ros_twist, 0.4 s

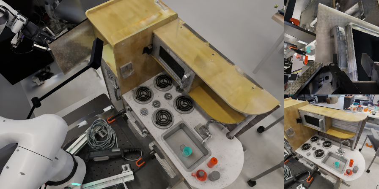R 213 576 342, 49 -50 -71, 72 70 0, 46. Camera 181 -303 1152, 27 42 -86, 84 -54 0

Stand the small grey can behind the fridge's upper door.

twist: {linear: {x: -0.010, y: 0.012, z: 0.017}, angular: {x: 0.00, y: 0.00, z: 0.00}}
gripper: {position: 0.046}
